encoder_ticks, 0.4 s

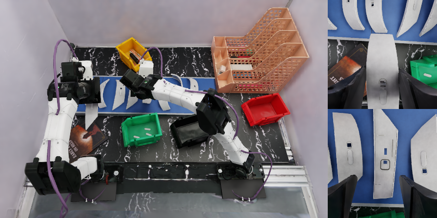R joints 57 131 115 -46 37 50, 359 108 114, 72 0 -69, -2 -100 -3, 62. L joints 2 64 65 -55 0 0, 263 312 205, 58 2 -81, 4 -100 1, 45. Camera -203 36 946, 49 -2 -87, -2 -100 1
2701,3535,3361,1527,2465,2617,62,2076,2780,2789,1419,2053,2047,45

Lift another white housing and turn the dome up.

2695,3538,3375,1515,2494,2618,61,2076,2780,2789,1419,2053,2047,0
